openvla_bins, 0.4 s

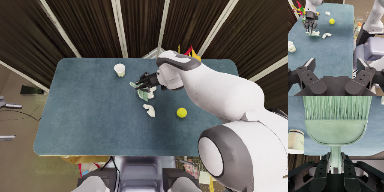R -40 -65 798, -84 23 50, 4 93 -37, 21. L -398 80 404, 70 17 69, 13 92 -36, 85. Camera 849, 1 -37 -93

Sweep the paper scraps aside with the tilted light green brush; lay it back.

154 130 127 129 126 121 0 128 128 128 128 128 128 255
